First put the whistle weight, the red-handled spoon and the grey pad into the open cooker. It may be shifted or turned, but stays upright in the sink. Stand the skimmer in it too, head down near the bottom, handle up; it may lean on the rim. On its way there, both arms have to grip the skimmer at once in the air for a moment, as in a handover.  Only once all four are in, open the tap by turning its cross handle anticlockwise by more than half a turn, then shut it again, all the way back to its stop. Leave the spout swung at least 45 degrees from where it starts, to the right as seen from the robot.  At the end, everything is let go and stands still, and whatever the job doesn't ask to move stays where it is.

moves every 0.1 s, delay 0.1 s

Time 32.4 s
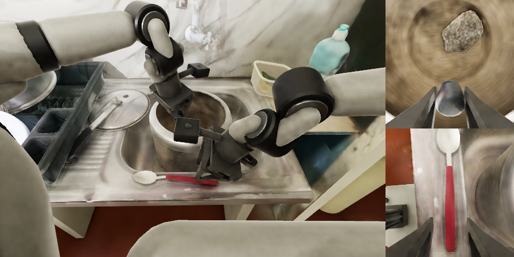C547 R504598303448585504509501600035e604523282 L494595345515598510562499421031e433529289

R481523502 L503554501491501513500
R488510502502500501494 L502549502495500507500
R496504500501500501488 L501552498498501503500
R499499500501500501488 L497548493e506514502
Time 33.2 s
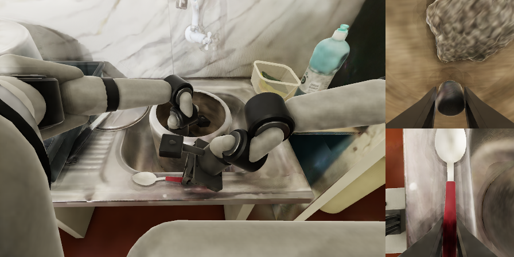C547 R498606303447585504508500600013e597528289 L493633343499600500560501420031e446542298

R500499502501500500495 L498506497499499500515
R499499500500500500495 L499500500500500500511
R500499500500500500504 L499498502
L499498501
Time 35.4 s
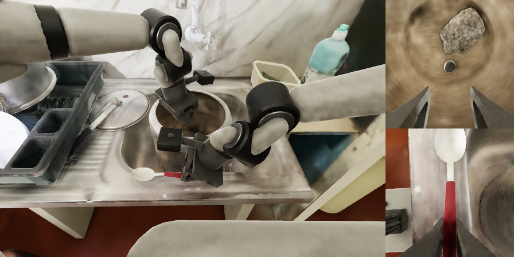C547 R498596303447585503507501600013e597519286 L496590344521597514560499420045e435516282

R517452532501502497500 L462450492512501485500
R519467548501502494500 L450461489511502486500
R520483562500503492500 L441469485509502487506
R518491562500502491500 L441469484509502487506
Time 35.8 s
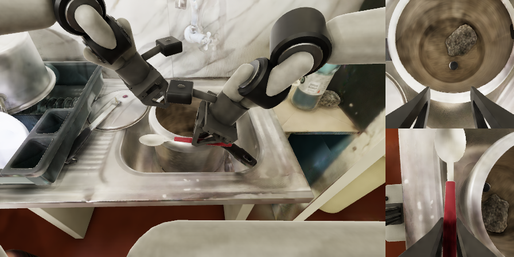C547 R505582318452588504510501600013e598510281 L482574341540588526556499417046e423508259

R514493561500501492500 L444470484509502487506
R513492559501501492500 L445474484509502488500
R509493547501501494500 L456479487507502490500
R505494534500500496500e486503513 L465486490504501493500
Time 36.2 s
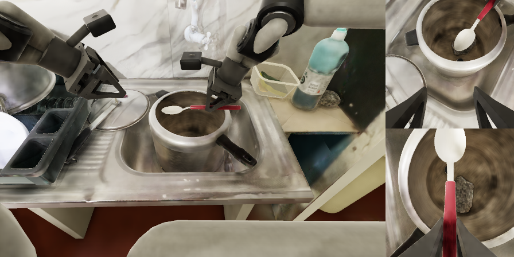C547 R514581343463593505514500599013e592509286 L461562336557574535552501414052e421504234

R500495515e493503508 L483493495502500497500
R497497505 L496499498
R498499499
L502501499
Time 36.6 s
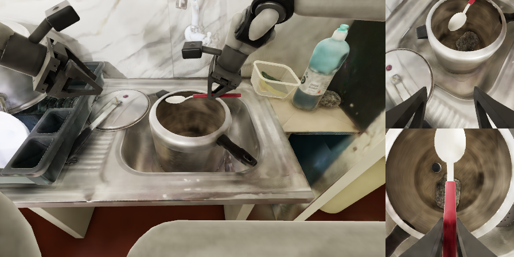C547 R514579350466594505514499599013e589510289 L453559334560571537552501415052e422503228

L502500499
L502500499
L502500500
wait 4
R495510499500500493500
R491521499499500486500
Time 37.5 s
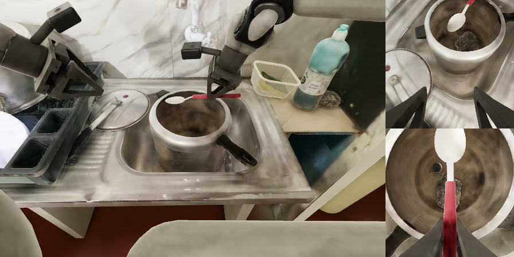C547 R514580349467594505514500599013e587510290 L454560334560571537552500414052e422504228

R484534498498499482500
R481538500499499480500
R484545499499499484500
R486549498498498488500
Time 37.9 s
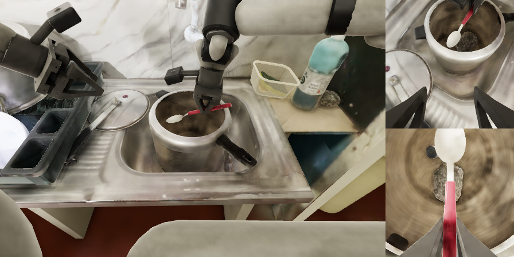C547 R508596349494600503513498599013e571516299 L454560334560571537552500414052e422504228

R497559498498499494500
R503562499
R505554498
R504544499e501534505
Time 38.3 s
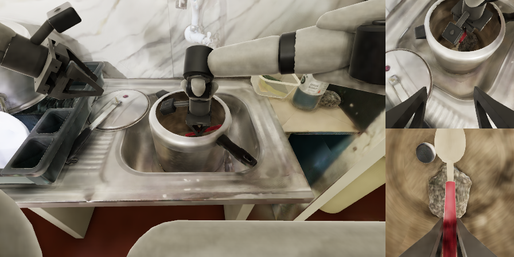C547 R510620349501600500513500599013e564528304 L454560334560571537552500414052e422504228

R499530500e500526503
R499524500
R501514499500501500522
R500506500500500500522
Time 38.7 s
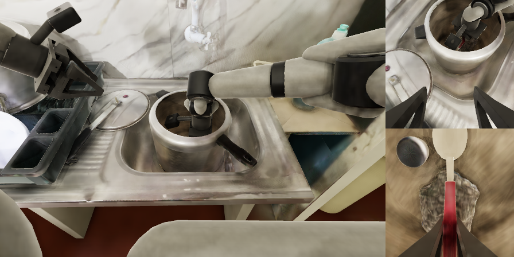C547 R510629349500600500513500599020e564537305 L454560334560571537552500414052e422504228

R500501501501500500515
hold
hold
hold
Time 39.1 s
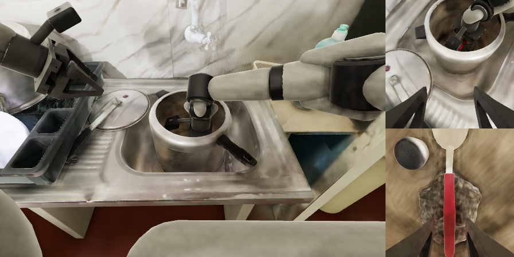C547 R509630349500600501513499599034e564538305 L454560334560571537552500414052e422504228

hold
hold
hold
hold
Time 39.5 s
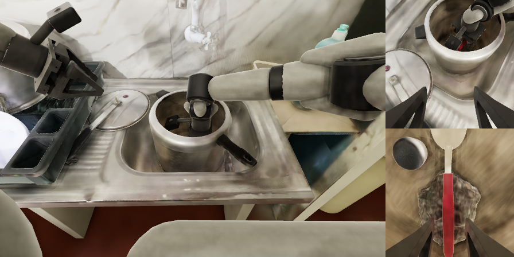C547 R510630349500600502513498599034e564537305 L454560334560571537552500414052e422504228

hold
R499484499
R497470499
R496452500
R498442501
R501435502500496500500
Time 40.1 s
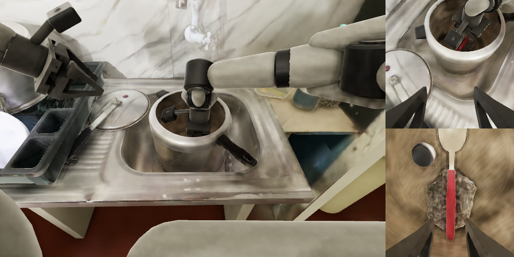C547 R508615349500600502512498599034e566527303 L454560334560571537552500414052e422504228

R504434501500492501500
R509445502500480502500
R514458502500470503500
R520468501499467503500
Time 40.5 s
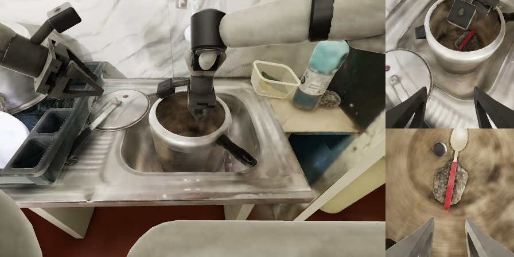C547 R508594348497600500490499599034e569512297 L454560334560571537552500414052e422504228

R520471500499466503500
R520481501500466501505
R519490502501466499505e523502493
R519497503502466498507e519509498
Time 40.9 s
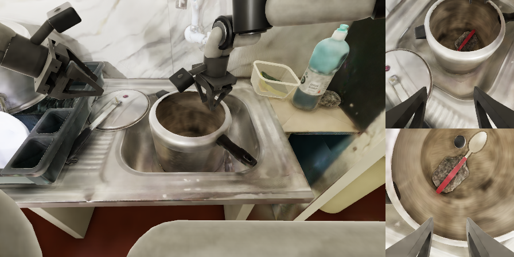C547 R515585349494600498442498581037e579505290 L454560334560571537552500414052e422504228

R518500503501466499505
R519500503501466498507
R519499506502467498506
R517500505502467499508
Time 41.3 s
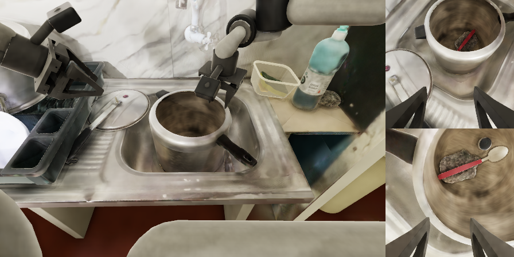C547 R522584349498600499406498535047e585510290 L454560334560571537552500414052e422504228

R517501504501468498505
R513501503501475498505
R510501503501482499500
R502500501500490500500
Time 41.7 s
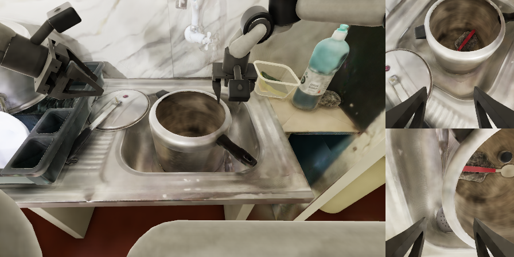C547 R528585351500600500400500502052e586513292 L454560334560571537552500414052e422504228

hold
hold
hold
hold
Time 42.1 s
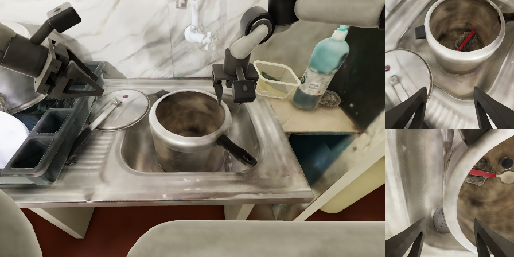C547 R528585351500600500400500495053e585514293 L454560334560571537552500414052e422504228

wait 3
R501513502
R502528504501500499500
R502534501
R501532498
R500518498500500501495
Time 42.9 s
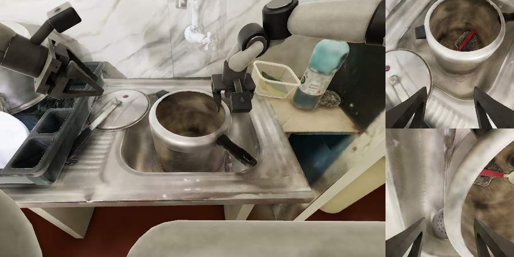C547 R529596353501600501400501496053e586519295 L454560334560571537552500414052e422504228

R498506497500500501495
R499500498500500500491
R500499499500500500491
R500499499500500500491
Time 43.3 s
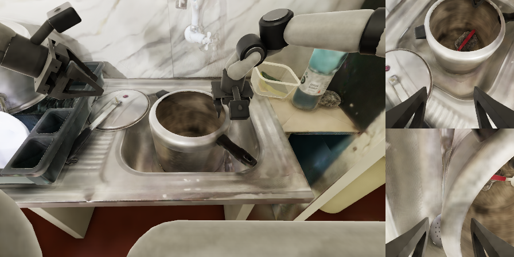C547 R528598352500600501400500495044e586521296 L454560334560571537552500414052e422504228

R500499499500500500491
R500499499500500500491
R500499499500500500491
R500499499499500500491
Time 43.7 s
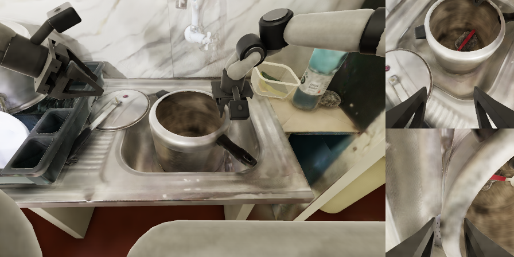C547 R528598352500600501400500495029e586521296 L454560334560571537552500414052e422504228

R500499499499500500491
R501499500500500500491
R501499500500500500491
R500499500500499500495
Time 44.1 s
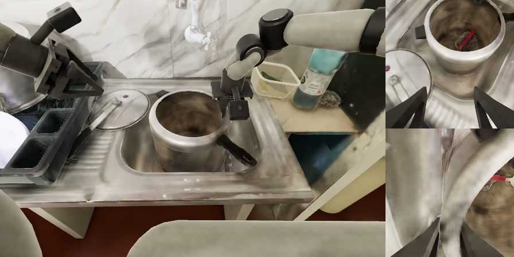C547 R528598352500600501400500495020e586521296 L454560334560571537552500414052e422504228

R500499500500500500495
R491499497500505500495
R483499493500509500505
R477499491500510500500
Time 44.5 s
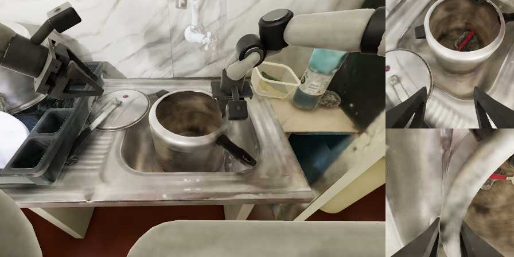C547 R528598352501600501400501500020e586520295 L454560334560571537552500414052e422504228

R473498490500510501500
R473499490500509501500
R473499489499509501500
R482498492499504501525
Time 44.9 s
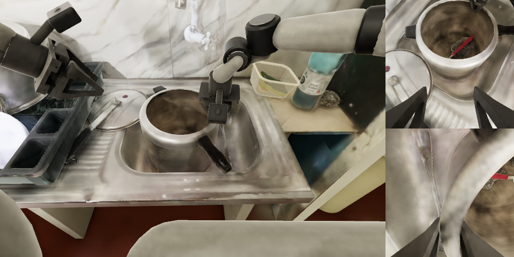C547 R520598349502600502401502517020e584519295 L454560334560571537552500414052e422504228

R489498495499500501525
R496498498500500501516
R498499499
R498499498
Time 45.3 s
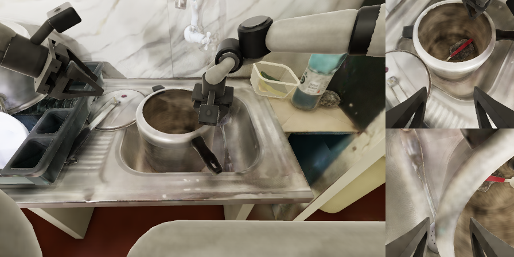C547 R516598347501600501402501519044e583519296 L454560334560571537552500414052e422504228

hold
hold
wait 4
R500484500
R500470500
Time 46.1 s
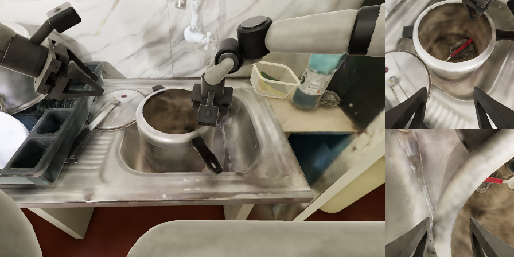C547 R515598347501600501402500518044e583518295 L454560334560571537552500414052e422504228

R521469503501495504496
R542475505502490509500
R563494507501489512491
R570508508501487513493
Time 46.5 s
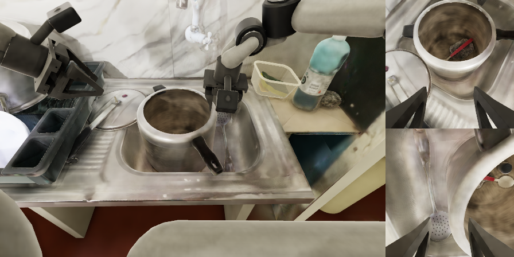C547 R527587347488599501401488504037e591516290 L454560334560571537552500414052e422504228

R542536505500493508500
R511558501
R488555495e501537513
R487541495e499531510
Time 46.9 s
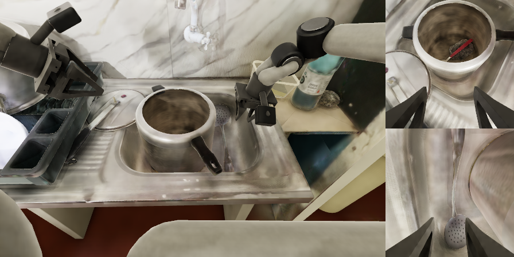C547 R538603348482598501402482499034e599524288 L454560334560571537552500414052e422504228

R495519501
R499503502
R500496504
R501497504
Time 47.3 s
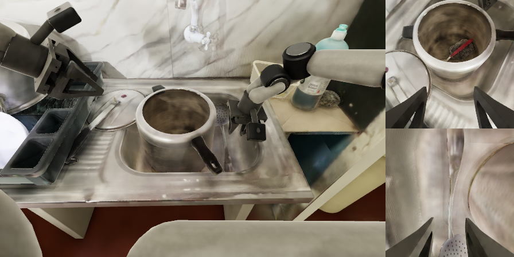C547 R536611347481598499402481498034e598531290 L454560334560571537552500414052e422504228

R501497504
R501497504
R501498502
R501499501
hold
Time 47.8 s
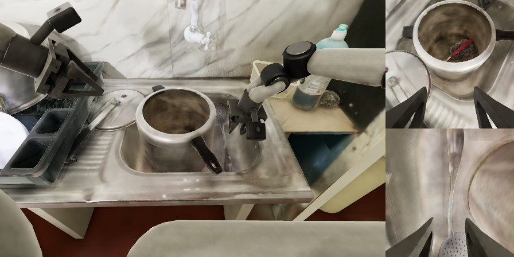C547 R536611347481598499402481498034e598531291 L454560334560571537552500414052e422504228

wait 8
R498510504
R495523507
R491535505
R489541502
